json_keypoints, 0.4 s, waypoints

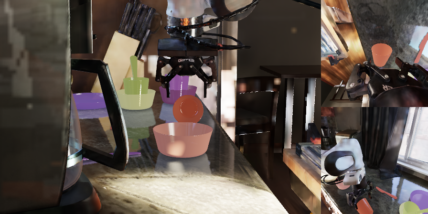R 388 -181 67, -5 -25 -97, 99 -13 -1, 89. Camera 479 1007 271, -2 -98 -19, -100 2 0
{"arm": {"points": [393.0, -151.2, 183.1, 333.6, -174.1, 67.8, 441.5, -188.4, 66.4]}}

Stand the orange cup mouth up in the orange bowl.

{"arm": {"points": [392.9, -107.6, 171.0, 331.4, -163.2, 68.7, 439.0, -176.6, 68.7]}}
